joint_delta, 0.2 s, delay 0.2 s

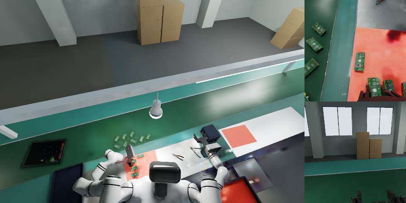R joints -10 121 -55 -103 -103 -60 118, 419 -334 226, 93 24 -28, 25 -97 0, 64. L joints -3 -90 108 112 123 78 -144, 241 197 53, 15 -34 -93, -92 -40 0, 27. Camera -78 63 1262, 62 -1 -78, 3 -100 3

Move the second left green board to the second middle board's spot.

L426448546490547522455473
